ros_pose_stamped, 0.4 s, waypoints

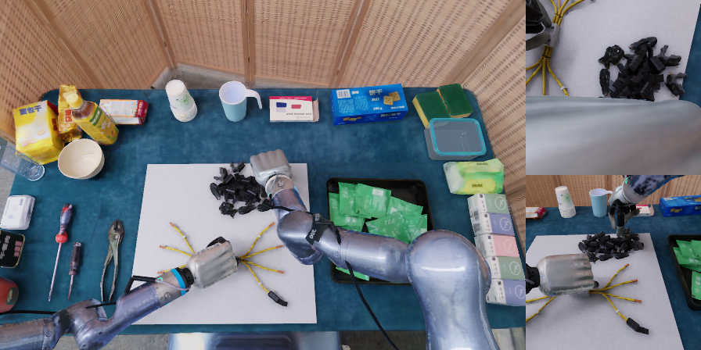R 486 -17 92, -21 40 -89, 96 28 -10, 36, tips -24 89 120, -39 122 139, -48 81 99, -53 75 77, -67 75 62. L 317 84 28, 25 5 -97, 25 -97 2, 12, tips -2 93 114, 16 108 142, 21 86 90, 34 80 75, 51 84 68. Camera 222 -29 840, 37 1 -93, 1 -100 0
right_pose: {position: {x: 0.4858, y: -0.0174, z: 0.0922}, orientation: {x: -0.594, y: -0.771, z: -0.094, w: 0.210}}
right_gripper: {position: 0.0365}
right_thumb: {thumb_x: -0.0242, thumb_y: 0.0887, thumb_z: 0.1201}
right_index: {index_x: -0.0385, index_y: 0.1224, index_z: 0.1388}
right_middle: {middle_x: -0.0480, middle_y: 0.0808, middle_z: 0.0987}
right_ring: {ring_x: -0.0532, ring_y: 0.0753, ring_z: 0.0773}
right_little: {little_x: -0.0672, little_y: 0.0753, little_z: 0.0621}
left_pose: {position: {x: 0.3167, y: 0.0844, z: 0.0280}, orientation: {x: -0.984, y: -0.123, z: -0.131, w: 0.009}}
left_gripper: {position: 0.0120}
left_thumb: {thumb_x: -0.0023, thumb_y: 0.0926, thumb_z: 0.1142}
left_index: {index_x: 0.0157, index_y: 0.1076, index_z: 0.1421}
left_middle: {middle_x: 0.0210, middle_y: 0.0857, middle_z: 0.0900}
left_ring: {ring_x: 0.0340, ring_y: 0.0796, ring_z: 0.0752}
left_little: {little_x: 0.0509, little_y: 0.0836, little_z: 0.0684}

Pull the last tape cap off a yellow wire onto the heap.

right_pose: {position: {x: 0.4295, y: -0.0248, z: 0.0927}, orientation: {x: -0.428, y: -0.884, z: -0.044, w: 0.185}}
right_gripper: {position: 0.0435}
right_thumb: {thumb_x: -0.0240, thumb_y: 0.0890, thumb_z: 0.1196}
right_index: {index_x: -0.0385, index_y: 0.1218, index_z: 0.1387}
left_pose: {position: {x: 0.3156, y: 0.0863, z: 0.0251}, orientation: {x: -0.984, y: -0.123, z: -0.127, w: 0.014}}
left_gripper: {position: 0.0111}
left_thumb: {thumb_x: -0.0022, thumb_y: 0.0924, thumb_z: 0.1148}
left_index: {index_x: 0.0157, index_y: 0.1079, index_z: 0.1422}
